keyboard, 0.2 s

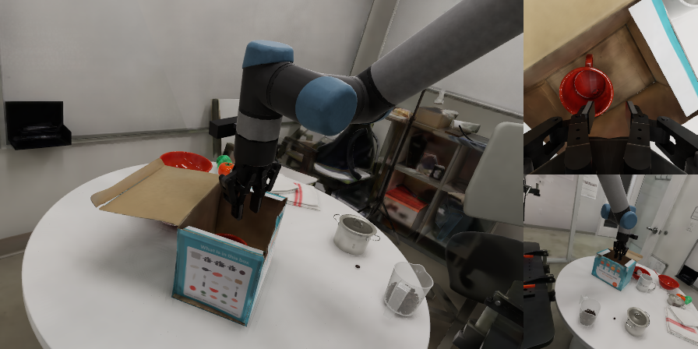R 45 337 597, 8 99 8, 72 -11 69, 37. Camera 506, 9 40 91, 98 -22 0

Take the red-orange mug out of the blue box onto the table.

> d1 f11 w1 x15
